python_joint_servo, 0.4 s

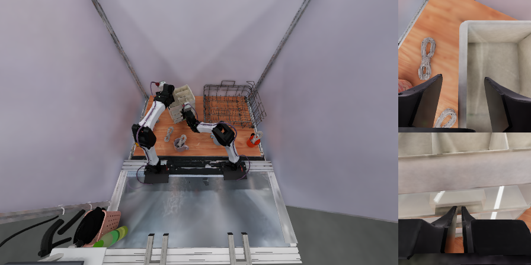R joints 48 123 81 37 27 3, 466 89 158, 94 34 -10, 34 -94 -1, 6. L joints -18 109 107 -37 -35 -25, 502 228 251, 77 35 -53, 41 -91 0, 60. Camera -164 3 936, 47 -4 -88, -4 -100 2
right.servo_j([0.832, 2.152, 1.407, 0.645, 0.478, 0.050])
right.gripper.move(0.006)
left.servo_j([-0.315, 1.898, 1.859, -0.654, -0.615, -0.443])
left.gripper.move(0.060)

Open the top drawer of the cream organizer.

right.servo_j([0.802, 2.161, 1.396, 0.668, 0.361, 0.027])
right.gripper.move(0.040)
